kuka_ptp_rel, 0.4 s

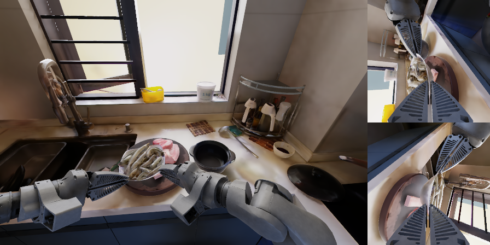R joints -67 -36 -25 -151 -71 6 49, 392 91 155, 60 69 -41, 15 41 90, 5. L joints 119 48 -50 -131 20 -36 -26, 362 220 145, 61 -63 -47, -46 20 -87, 5. Base. Camera 46 23 580, 84 -1 -54, 0 -100 1

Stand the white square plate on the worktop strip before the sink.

R: PTP_REL {A1 0.00, A2 0.00, A3 0.00, A4 -0.06, A5 0.00, A6 0.00, A7 -0.11}
R: GRIP(20.5)
L: PTP_REL {A1 -0.16, A2 0.30, A3 0.08, A4 0.38, A5 -0.10, A6 -0.11, A7 0.00}
L: GRIP(0.0)
